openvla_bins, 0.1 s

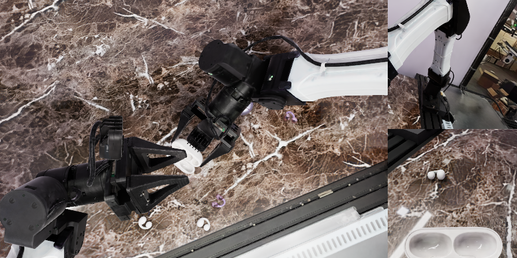R -7 39 688, -62 73 28, -76 -65 2, 68. L -21 52 483, 98 -18 -10, 8 76 -65, 40. Camera 753, 0 -19 -98

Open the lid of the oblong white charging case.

125 129 132 127 129 127 172 128 128 128 128 128 128 109
